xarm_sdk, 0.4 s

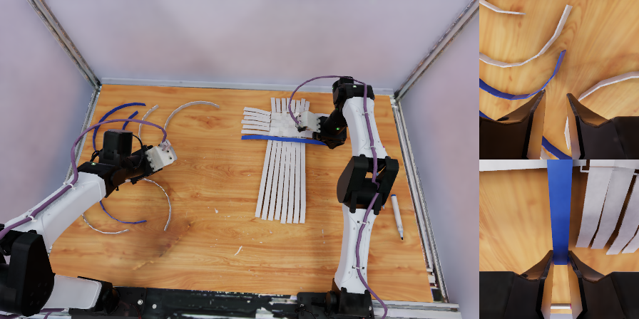R 488 -343 29, -3 15 -99, 99 -11 -4, 14. L 378 253 65, 51 -22 -83, -82 -42 -39, 24. Camera 49 -48 855, 41 1 -91, 2 -100 0
right.set_servo_cartesian([487.6, -343.1, 29.1, -177.5, -8.2, 83.6])
right.set_gripper_position(136)
left.set_servo_cartesian([378.2, 253.1, 64.5, -155.0, -23.3, -73.0])
left.set_gripper_position(232)

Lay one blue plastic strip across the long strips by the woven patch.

right.set_servo_cartesian([487.5, -343.1, 28.6, -177.5, -8.2, 83.6])
right.set_gripper_position(0)
left.set_servo_cartesian([338.9, 312.7, 62.6, -171.8, -22.1, -60.0])
left.set_gripper_position(237)
